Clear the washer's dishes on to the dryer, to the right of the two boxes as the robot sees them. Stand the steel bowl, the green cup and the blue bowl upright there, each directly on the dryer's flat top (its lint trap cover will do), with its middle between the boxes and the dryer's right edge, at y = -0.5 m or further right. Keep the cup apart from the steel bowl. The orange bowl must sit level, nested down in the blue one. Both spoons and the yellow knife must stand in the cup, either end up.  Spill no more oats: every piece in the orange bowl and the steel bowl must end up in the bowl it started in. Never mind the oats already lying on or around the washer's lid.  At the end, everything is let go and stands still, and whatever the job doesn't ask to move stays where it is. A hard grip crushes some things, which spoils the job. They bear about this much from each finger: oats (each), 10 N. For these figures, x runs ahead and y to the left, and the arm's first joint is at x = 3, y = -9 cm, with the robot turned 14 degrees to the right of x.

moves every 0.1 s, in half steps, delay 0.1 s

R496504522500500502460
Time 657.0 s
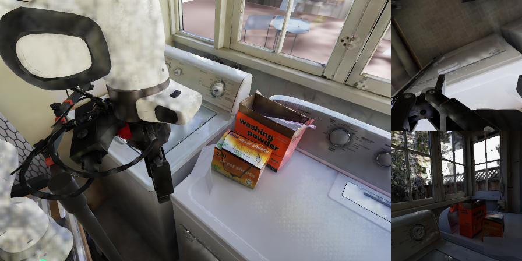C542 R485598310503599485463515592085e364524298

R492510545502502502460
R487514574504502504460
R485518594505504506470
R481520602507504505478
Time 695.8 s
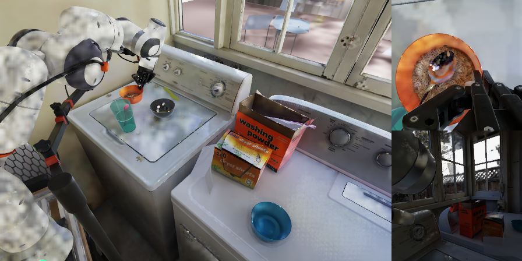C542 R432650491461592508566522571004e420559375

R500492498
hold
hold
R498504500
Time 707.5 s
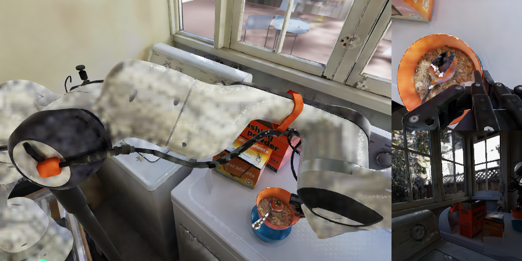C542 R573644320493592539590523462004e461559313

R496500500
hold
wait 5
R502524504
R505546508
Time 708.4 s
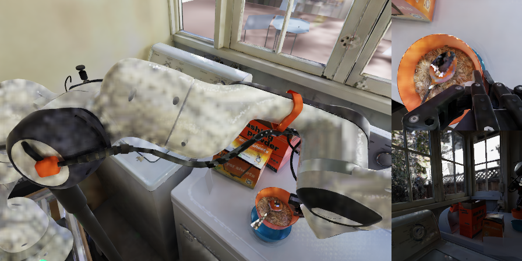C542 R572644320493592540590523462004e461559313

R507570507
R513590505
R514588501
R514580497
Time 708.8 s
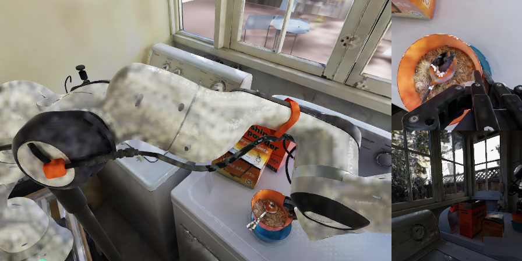C542 R570652321491591540589525462004e461560314

R514560497501498494497
R514544497501498492497
R516528499501500492497
R518518498503500492497
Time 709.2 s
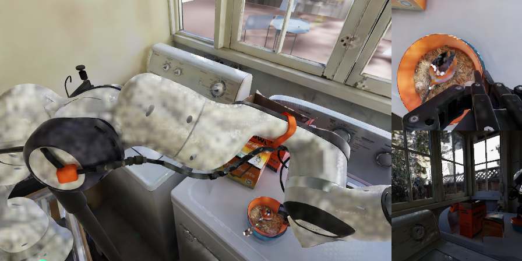C542 R569660321491592539589525462004e462562314

R518510500503500494537
R520506498503500494537
R520504498503500494534
R520502498503500494526
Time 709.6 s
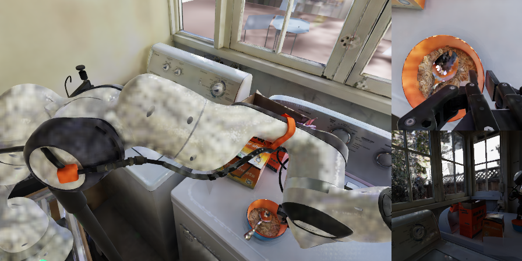C542 R569661321491592539589525462019e462562314

R520500496503500494517
R520498496503500494509
R521482490503500494500
R522468482503500494500
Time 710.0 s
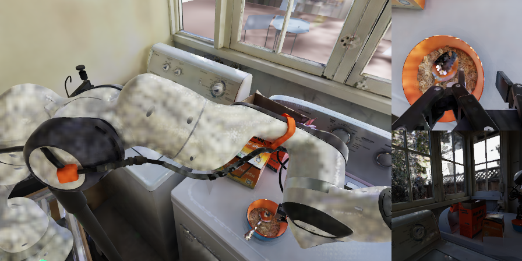C542 R570660321491592539589525462041e462562314

R522450474503500494500
R521438466
R519434464
R517436464
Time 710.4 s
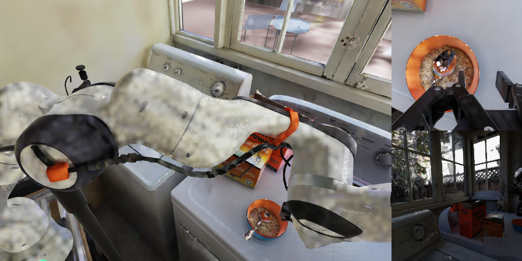C542 R571652318493592539589524461041e461560313

R515458472
R514480481
R513498489
R511506491
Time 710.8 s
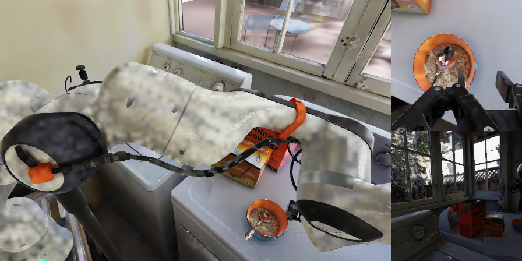C542 R571646316493591541589523462041e460559311

R511508493
R511508493
R513508493
R511508491
R509508493
R508506495
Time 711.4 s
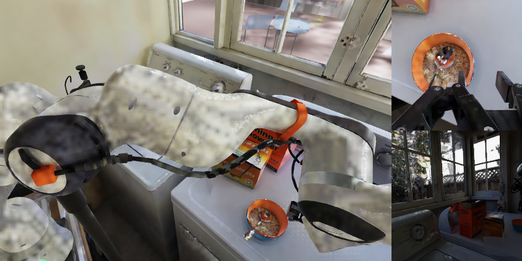C542 R572647315493591540589523462041e461560311

R504502498
hold
hold
R498496502
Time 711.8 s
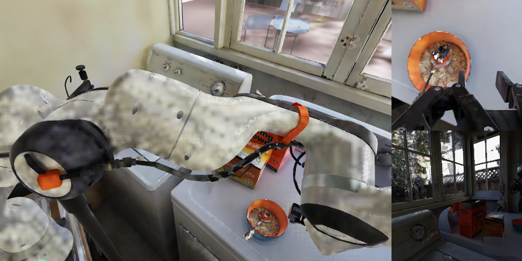C542 R573647314493592540590523462041e462561311

hold
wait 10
R480494518500496498500
R463488534500492496500
R445482551497486494500
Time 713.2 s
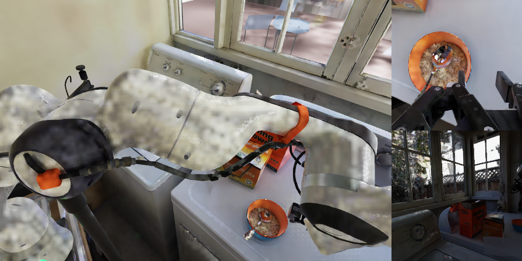C542 R572647315493591540590523463041e461560311

R433478560495484492500
R424476563495484490500
R417478562493482491500
R413480560493482491500
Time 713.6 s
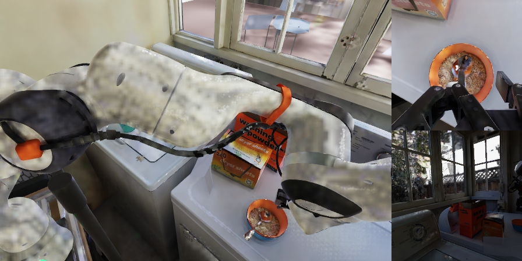C542 R564643326491591539593521471041e454550316

R413482558493482489500
R415482558495482488500
R417482558495482488500
R419482558495480488500
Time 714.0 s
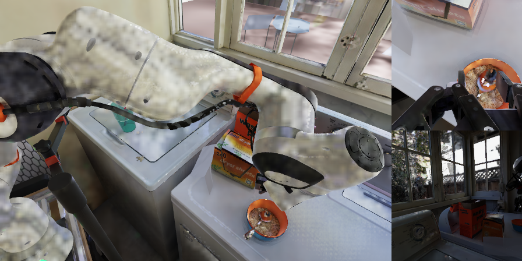C542 R552640336491592538596518480041e445540320

R421482558495480486500
R423482559497480486500
R425482561497478486500
R427482561497478486500
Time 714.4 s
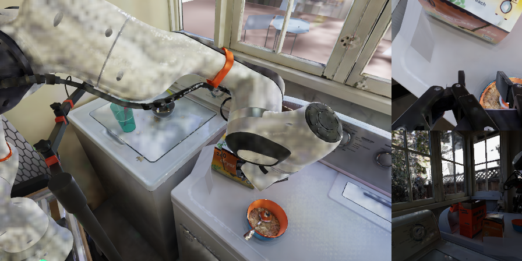C542 R541638346490593536598515490041e435533321

R429482561497478486500
R431482561497478484500
R433482560497476484500
R433482560499476484500
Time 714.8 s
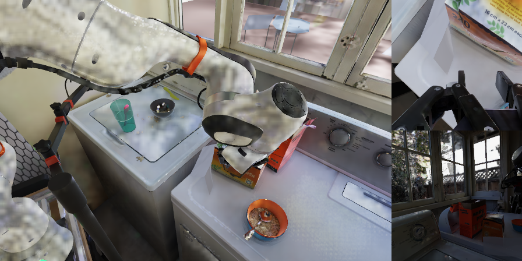C542 R532636355489593536599512500041e428529321

R435482560499476484500
R438484562499474484500
R440486562499474484500
R444486564500472484500
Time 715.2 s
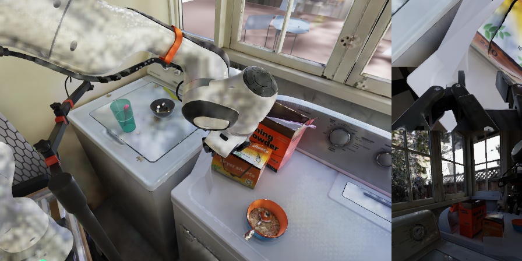C542 R521634366489593535599507513041e420525321

R446488565502472484500
R448490565502470484500
R448490567502470484500
R450492571502470484500
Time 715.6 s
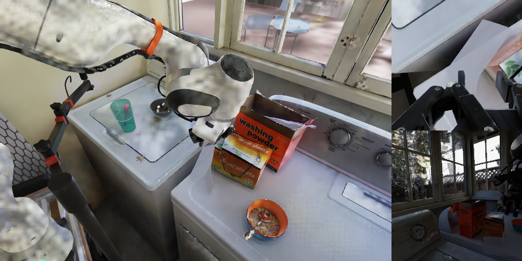C542 R510632378487593535596502529041e414523321

R451492573504470484500
R453494575504470484500
R453496575504470484500
R455496577502470484500
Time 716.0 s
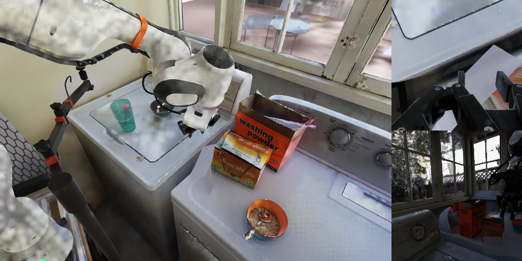C542 R502632388486593534590498543041e411522321

R455496577502472484500
R455498579502472484500
R455500577502472484500
R457500576502472484500
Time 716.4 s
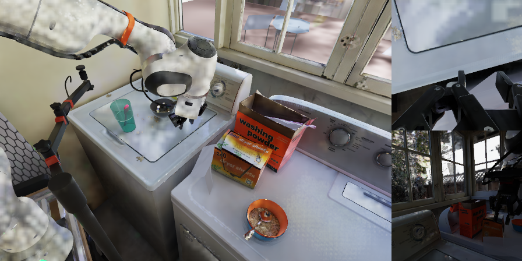C542 R492632402484593533581493558041e408522323

R457502576500472484500
R459502576500472484500
R461504578498472482500
R461508578498472482500
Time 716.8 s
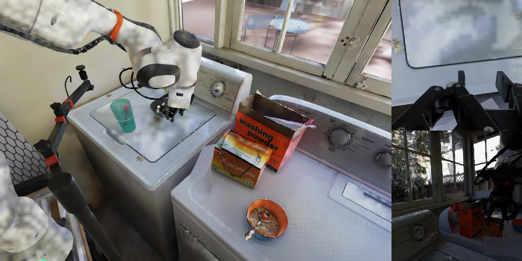C542 R482632413484594531572489569041e407522325

R463510580498474482500
R464514584499474484500
R466516586499474484500
R468518589499474484500
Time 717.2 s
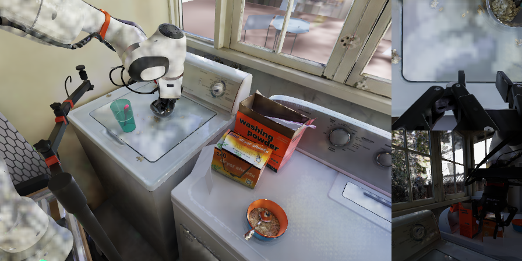C542 R474633422485595528562487577041e406522327

R471516593499474484500
R471514597499474484500
R473514599499476486500
R489510579499484490500
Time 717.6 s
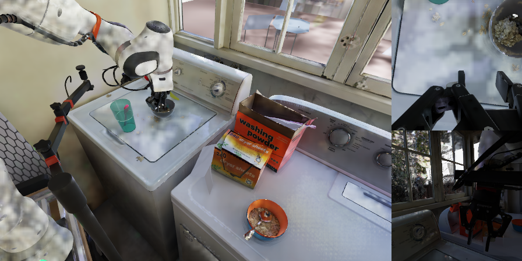C542 R464636434487596524547485587041e407523331

R493514573499488490500
R498516566499490490500
R498518566499492490500
R500514560501494492500
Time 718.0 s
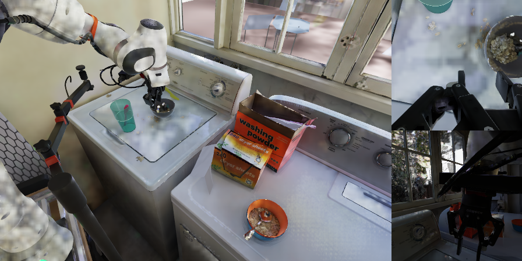C542 R460638440488597521540485590041e408524335

R505518552501498494500
R512520543
R516522537
R516522537504502496500
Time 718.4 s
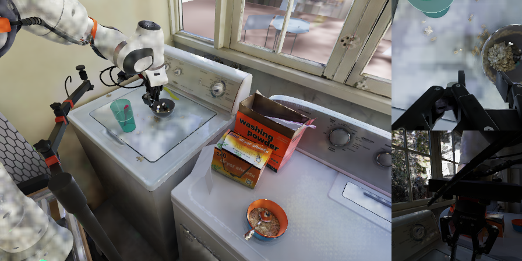C542 R459641443488597521538485591041e409526338

R513520535504502496500
R513520535504502496500
R511518535
R513514535502502496500
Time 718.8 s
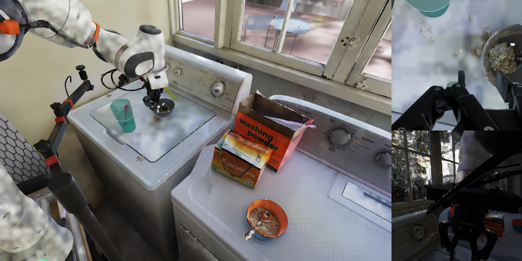C542 R459644444488597521538485591041e411527339

R513508533
R515504531504502496500
R515500529504504496500
R515500529504504496500
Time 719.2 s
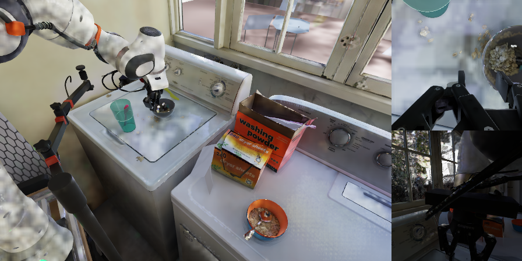C542 R459645445488597521537485591041e411527341

R512500525
R508502517
R505502510
hold
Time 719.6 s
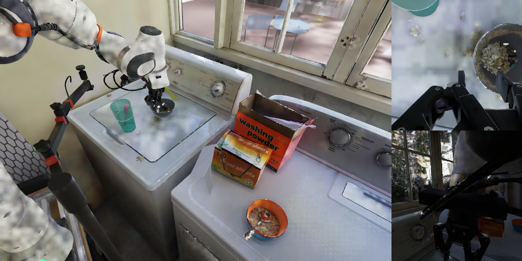C542 R460645448490597522538483591041e412528342

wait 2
R498498496
R498498496
R498498496
R498498496
R498498496
R498498496
R498498496
R498498496
R498498496
R498498496
R498498496
R500498496
R500500496
R498500496
R498502496
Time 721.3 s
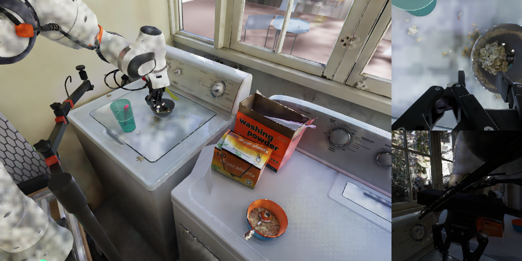C542 R460645449490597522539483591041e412528342

hold
hold
hold
hold
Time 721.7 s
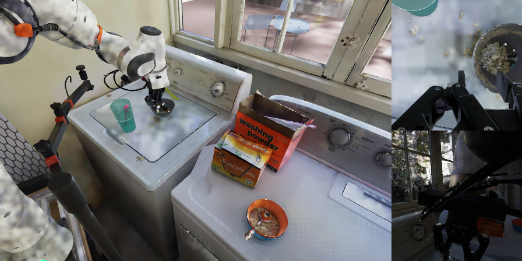C542 R460645448490597522539483591041e412528342

hold
R499518506
R497538510
R494558519
R494574525
R495582531
R497584532
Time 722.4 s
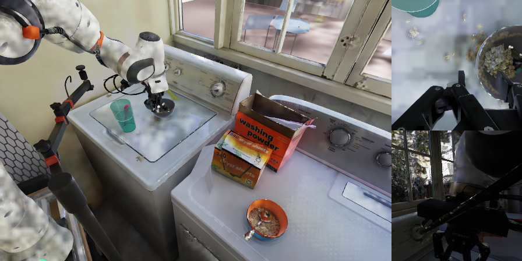C542 R458652449490597522538483591041e414530345

R499570530
R503554528
R504534526500500500460
R508520523500500500460
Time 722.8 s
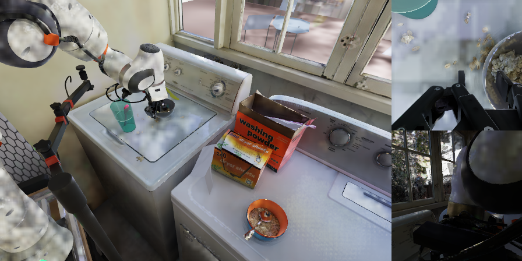C542 R457660450490597522538484591039e416533349

R508510521500500500463
R510508521502500500472
R510510519502500500481
R508510517500500500490
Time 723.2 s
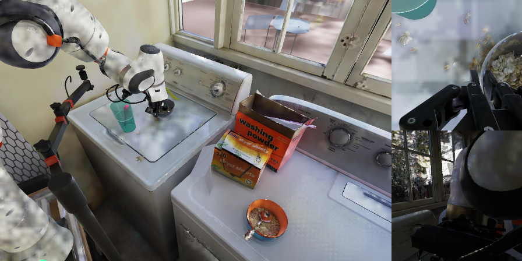C542 R457661451490597522538483591008e417533350

R505512516
R503516512
R503502506
R500486500
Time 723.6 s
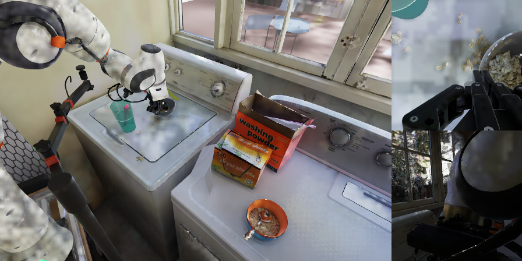C542 R458661454491597523538482591004e417534351

R499460494
R497434492
R497416490
R497402488
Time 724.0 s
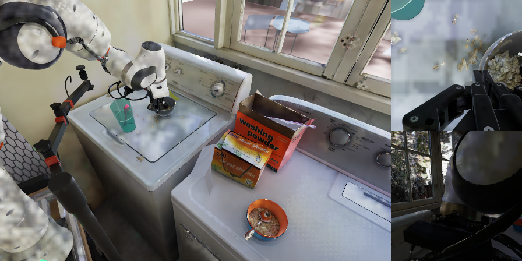C542 R458658455491597523538483591004e417534350

R496420482
R496444480
R496468478
R496482480
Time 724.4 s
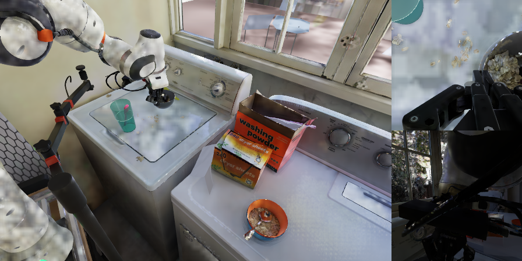C542 R459649456491597523538482591004e415531347

R496486480
R496486480
R496484482
R497484486
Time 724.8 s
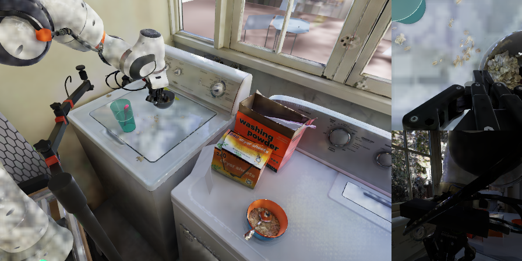C542 R459648454490597522538484591004e414531347

R495488488
R495496492
R495502494
R498504498
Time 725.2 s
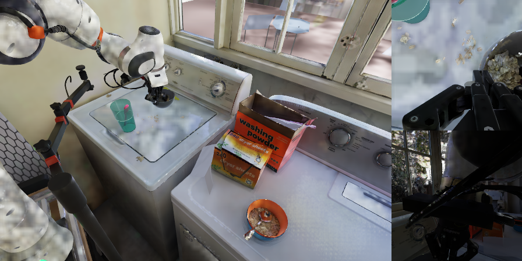C542 R458646453490597522538484591004e413530345

R500504502
R502502504
R503500506
R503500506
R503500506
R503500506
R503500506
R503500506
R503500506
R503500506
R502502504
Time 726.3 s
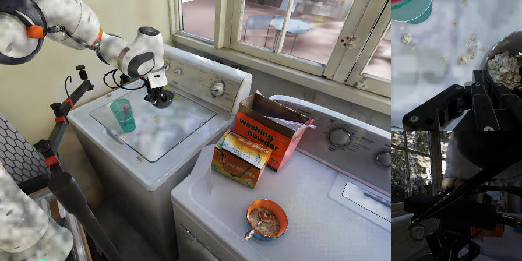C542 R458647453490597521538484591004e413530345

R502502504
R502502504
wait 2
R514474481500508500497
R528446459500514500497
R546420431500520500497
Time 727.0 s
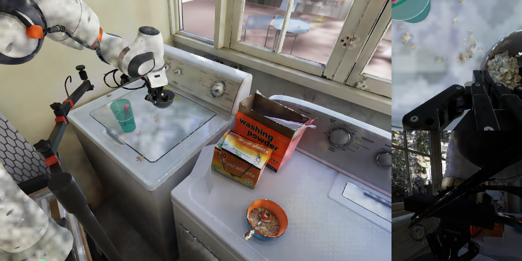C542 R460645452492597522541483590004e413529343

R552402407500524502497
R546408395498522502497
R538422394498520504497
R529440399498518504497
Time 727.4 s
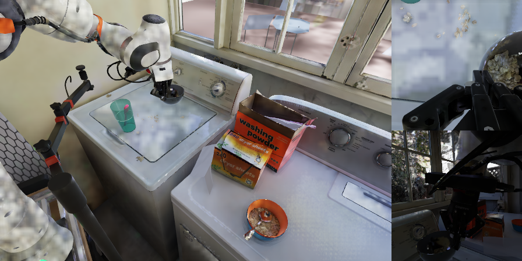C542 R470634444496597523549482585004e410526338

R525452405499516506497
R527460407499516506497
R530460409501516506497
R532462411501514506497
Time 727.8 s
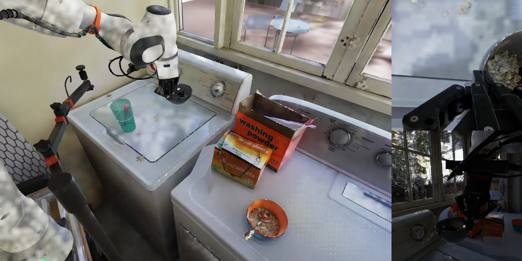C542 R478626432498597523556482581004e407523330

R532462411501512506497
R532464413501512506497
R532464413501510506497
R532466413501508506497
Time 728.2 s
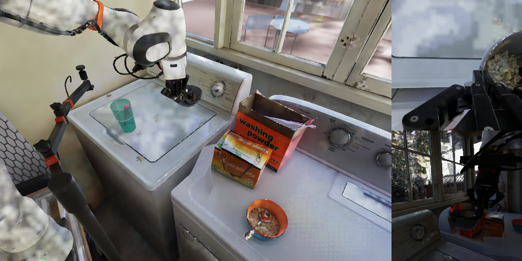C542 R487621421500597523563482576004e405521326

R534468412503508506497
R536470414503506506497
R536470416503506506497
R537470420503506506497
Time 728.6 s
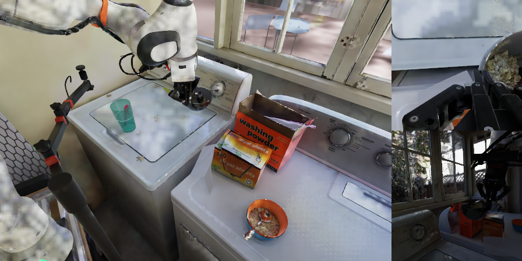C542 R496617409501597523568482571004e404521322

R537470422503506506497
R539468426503506506497
R541468426503506506497
R543470428502506504497
